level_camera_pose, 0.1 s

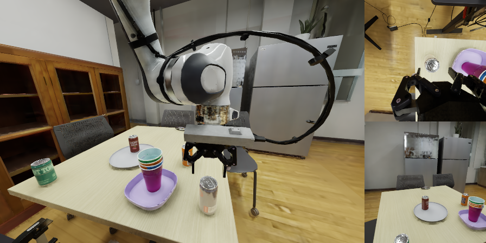R 73 255 302, -2 100 -2, -98 -1 18, 87. Camera 388, -1 27 96, 100 3 0
R518564326498600498402499518087

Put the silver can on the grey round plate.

R519565325500600499402500518087
